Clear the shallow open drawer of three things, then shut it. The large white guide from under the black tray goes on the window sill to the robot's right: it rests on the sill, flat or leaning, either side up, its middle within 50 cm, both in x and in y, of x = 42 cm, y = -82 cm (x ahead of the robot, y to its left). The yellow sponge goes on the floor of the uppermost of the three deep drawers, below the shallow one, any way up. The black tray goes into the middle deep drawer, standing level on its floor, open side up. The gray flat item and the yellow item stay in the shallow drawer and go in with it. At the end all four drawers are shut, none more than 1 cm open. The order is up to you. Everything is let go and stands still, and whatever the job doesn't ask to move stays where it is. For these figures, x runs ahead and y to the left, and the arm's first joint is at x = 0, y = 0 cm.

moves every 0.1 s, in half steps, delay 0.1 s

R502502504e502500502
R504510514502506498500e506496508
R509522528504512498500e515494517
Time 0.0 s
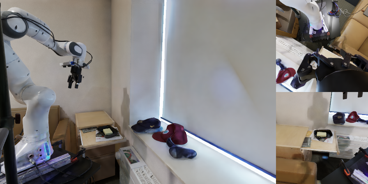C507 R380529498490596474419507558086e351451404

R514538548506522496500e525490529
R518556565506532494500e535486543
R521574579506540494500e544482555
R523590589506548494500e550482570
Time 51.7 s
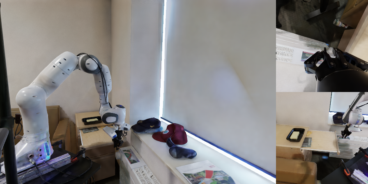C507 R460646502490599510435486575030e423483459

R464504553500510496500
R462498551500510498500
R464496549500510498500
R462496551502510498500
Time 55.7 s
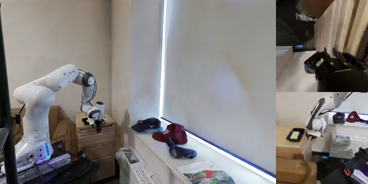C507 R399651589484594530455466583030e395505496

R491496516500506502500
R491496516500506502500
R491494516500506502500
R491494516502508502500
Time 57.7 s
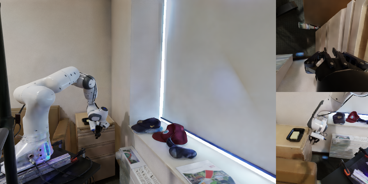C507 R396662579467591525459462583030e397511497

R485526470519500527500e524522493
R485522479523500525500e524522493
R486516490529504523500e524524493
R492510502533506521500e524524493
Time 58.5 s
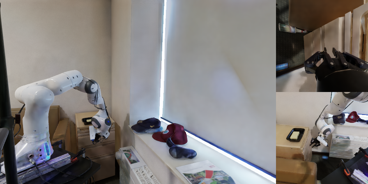C507 R391667578448570549472432567030e403519496

R531494527538518499500e520518491
R537494525534518495500e518516491
R541494521530520493500e516514491
R541496517526518493500e514512492
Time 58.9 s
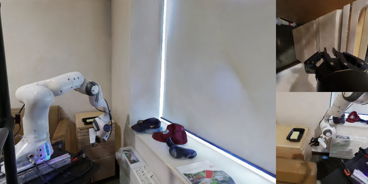C507 R393665584452557566477419553030e405522495

R540498511520516493500e512510494
R534500505514514492500e510506494
R526502499508512494500e508502496
R518504493504510496500e506498496
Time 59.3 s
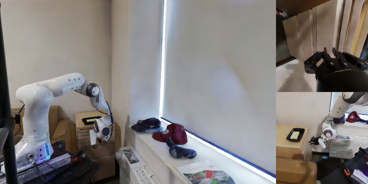C507 R398664588458550575477414545030e406524494

R512506488500506498500
R511506484498506500500
R511506484498506500500
R511506482496506500500
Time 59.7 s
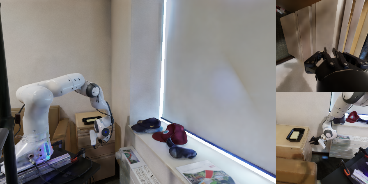C507 R398664589459549577477413543030e407525494

R509506482
R505504484
R500500488
R498498492
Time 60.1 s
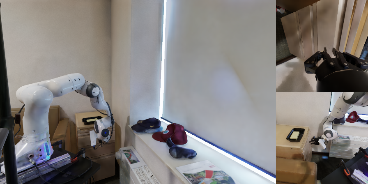C507 R400665588461549578478413544030e407525494

R498496496
R498494498
R498494500
R500494500
R500494500
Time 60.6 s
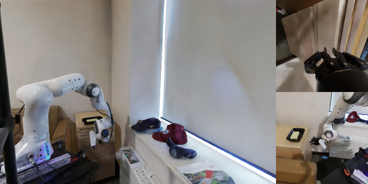C507 R400665587461550577478413545030e407525494

R498496500
hold
hold
hold
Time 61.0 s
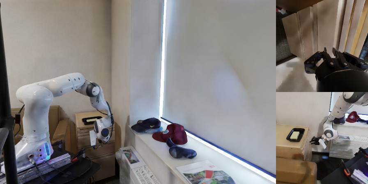C507 R400664587461550577478413545030e407524494

hold
hold
hold
hold
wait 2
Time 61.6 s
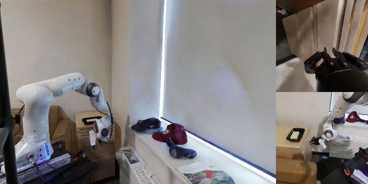C507 R399664587461550577478414545030e407524494

R500502506
R498502512
R495502518
R493504522
R495504520
R495506520
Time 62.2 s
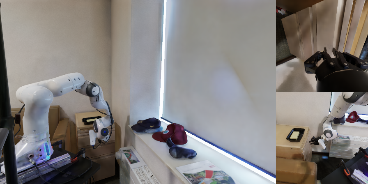C507 R398664588461550577477414545030e406524494

R497508520
R499508522
R497510524
R497512524
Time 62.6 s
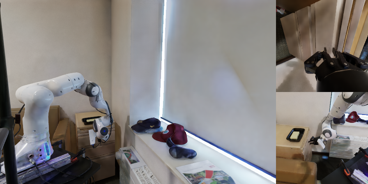C507 R397663590461551577476414545030e405524495

R495514524
R495516524
R495518526
R497518524
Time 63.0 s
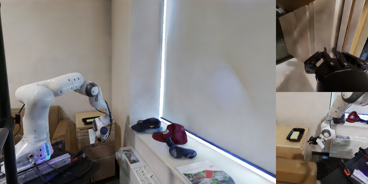C507 R396663592461551577475414544030e404524496

R497516526
R495516530
R497514526
R495514530
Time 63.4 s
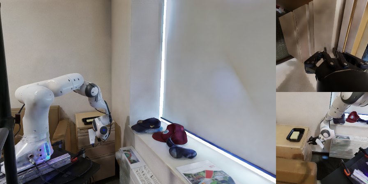C507 R395664594461551576475414545030e403525496

R495512532
R495512532
R493510532
R493510532502502506500
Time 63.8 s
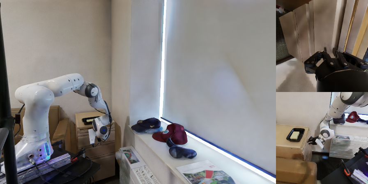C507 R395664594461552576475415546030e403526496

R493510530504502506500
R493510530504502506500
R500500500500500500500
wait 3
R502508502502500502500
R506518504504502506500
R508526498504502506500
R510534494504502506500
R514538488504502504500
R519546481
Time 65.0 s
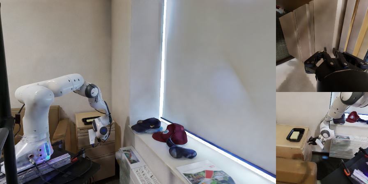C507 R395665594461551576476414546030e403526496

R525552471
R529558461
R538558445
R544558431
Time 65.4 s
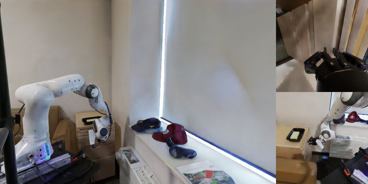C507 R395665593460549578478413543030e404527496

R553558414
R561556398494500498500
R570556380492500496500
R576556368490500496500
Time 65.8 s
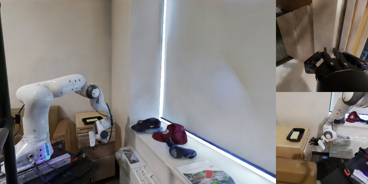C507 R398665588460545579479411540030e408527494

R568556386488500496500
R555556410488500496500
R557556406488500494500
R561556396488500494500
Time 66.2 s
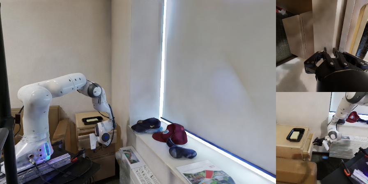C507 R403665579459545580480411540030e413524490

R563556394488500494500
R570556380488500494500
R574556372488500494500
R572556380488500494500
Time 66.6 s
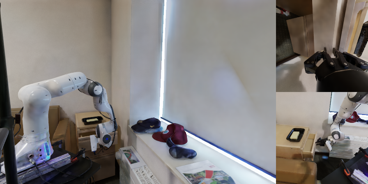C507 R407665570459545580479411540030e415522488

R572556376488500496500
R572556380488500496500
R568556386488500494500
R559556406488502494500
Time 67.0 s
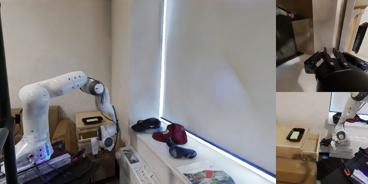C507 R413665559459545579480411540030e420521484

R553556416488502494500
R550558424486500494500
R548558428488500494500
R546558429488500494500
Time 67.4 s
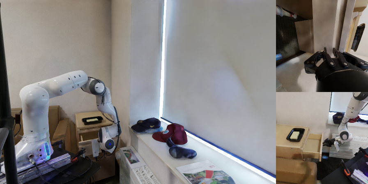C507 R416665552459545580480411540030e422520482

R544558433488500494500
R544558435488500494500
R542558437488500496500
R542558437488500496500
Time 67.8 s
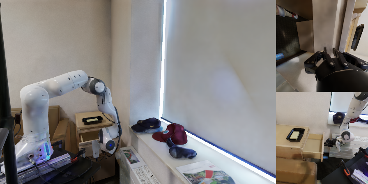C507 R418665548459545580479411540030e423519480

R542558439488500494500
R540558443488500494500
R538558449488500494500
R536558453488500494500
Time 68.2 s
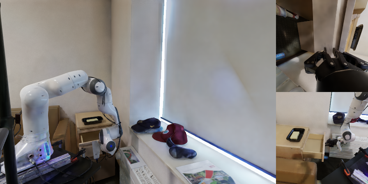C507 R419665546459545580479411540030e424519480

R533558457488500494500
R533558457488500494500
R533558457488500494500
R533558457488500494500
R533558457488500494500
R533558457488500494500
R519526473488500494500
R506496488488500494500
R509492484488500494500
R509488480490502496500
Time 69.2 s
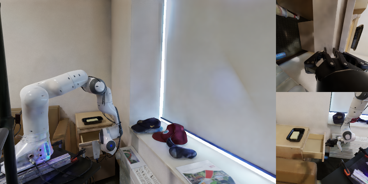C507 R420665545460547579478412541030e424518479

R513486470494502500500
R515486460
R522480449
R528472441
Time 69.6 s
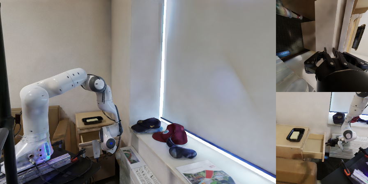C507 R422664542462551577477414545030e423514479

R516442452488498496500
R503412468476496489500
R484388489463494483500
R472370507455494481500
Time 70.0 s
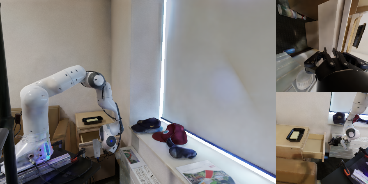C507 R426660535465557574474418551030e422506478

R453360537451496480500
R440358556451500480500
R430370576453500480500
R425384586457500483500
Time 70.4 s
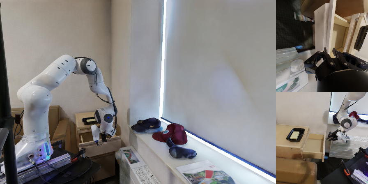C507 R422642541472578557464437569030e404485480

R433412584466500487500
R445438578474502491500
R458458571480502493500
R478480549486502498500
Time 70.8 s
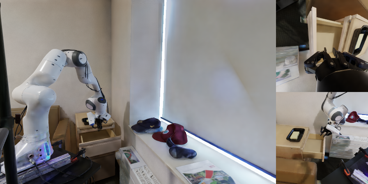C507 R410628554479588542458453578030e387474481

R480482557486504496500
R476478565486502496500
R469472579484502493500
R472476569488502496500
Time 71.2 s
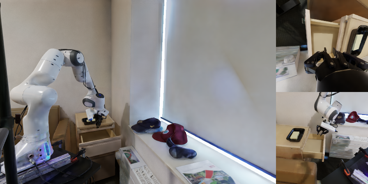C507 R405624561482592536457460581030e381474482

R468476571486502496500
R468476569484502493500
R466474575482502493500
R470482561486502498500
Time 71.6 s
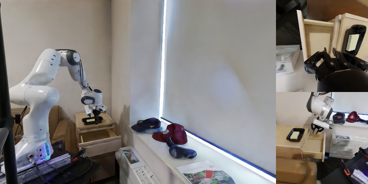C507 R399619571486594531456467584030e373474484

R468490565484500497500
R470498567482500497500
R468500577480500495500
R476506565482500495500
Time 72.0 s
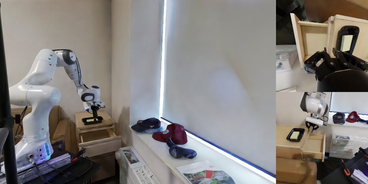C507 R393613581488596526456471585030e365474485

R474514569482498493500
R474520573482498493500
R469522583480496491500
R478522569482498493500
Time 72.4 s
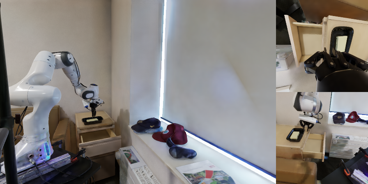C507 R386611590489597522455476586030e360478489

R478528571482498491500
R478532573482496491500
R475534579482496491500
R482534567484496491500
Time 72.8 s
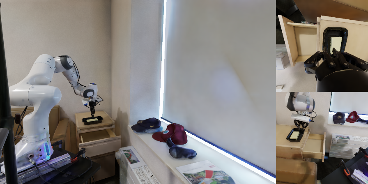C507 R380611601490598517453480586030e357485493

R486534562486498490500
R490534552486498490500
R493532546486498490500
R495530540486498492500
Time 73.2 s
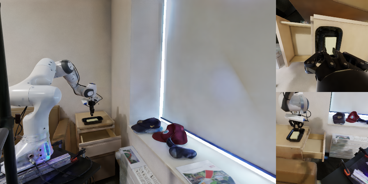C507 R375612610491599515452483586030e355493497

R497528532486498492500
R501528524486498492500
R503528520486498492500
R505528516488500492500
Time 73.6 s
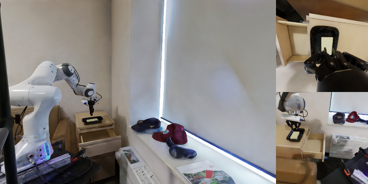C507 R373613615492599513450485586030e355499500

R506526514488500492500
R508526512488500492500
R510526506488500492500
R512526502488500494500
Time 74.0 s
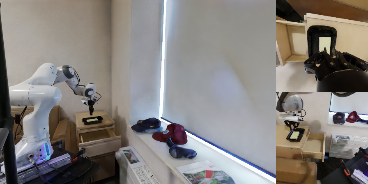C507 R371613618493599512450486585030e354503501

R516526497490500494500
R516524495490500494500
R516524493490500494500
R516522493490500494500
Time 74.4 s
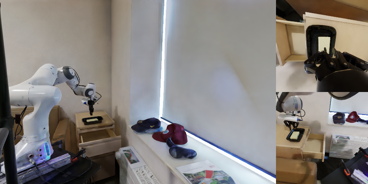C507 R371614619493599511450487585030e355505502

R512520496492502494500
R508512500494502496500
R502504502
hold
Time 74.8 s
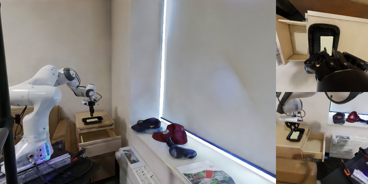C507 R373617618496600507450492586030e355507503

R498494502
R500494500
hold
hold
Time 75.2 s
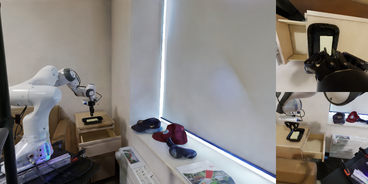C507 R373616618496600507450492586030e355508503

R500500496
R498500496
R498500496
R498500496
R498500496
R498500496
R498500496
R498500496
R498500496
hold
R496498498
R496496500
R496496500
R492524492502498502540
R490546486502496502540
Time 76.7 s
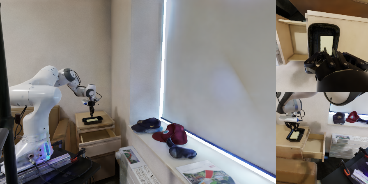C507 R373617618496600506450492586031e355508503

R490552486504496502540
R494556494504494502540
R496552500506496502536
R498550508506496502528
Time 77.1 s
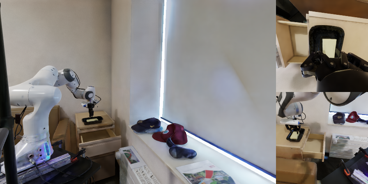C507 R372623614496600505449493586062e355509503

R500546512506496502520
R500542514506496502511
R501538516506496502500
R499534518508498502500
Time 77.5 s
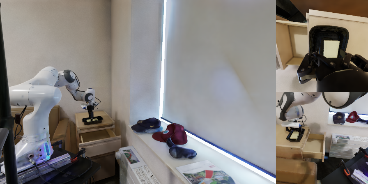C507 R371628613496600505449494586086e354511504

R499532520508498502500
R499532520508498502500
R499530520506496502500
R501524520506496502500
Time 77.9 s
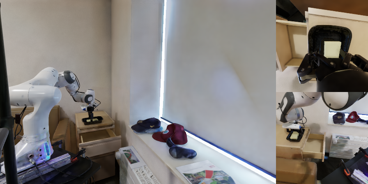C507 R371631612496600505449494586086e354512504

R501518522506496502500
R499514524508496502500
R499512526508498502500
R499512524508498502500
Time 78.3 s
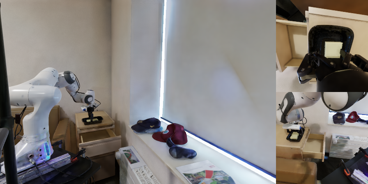C507 R371632612496600505449494586086e354513504

R501512520506498502500
R504510514
R506506510
R504502506
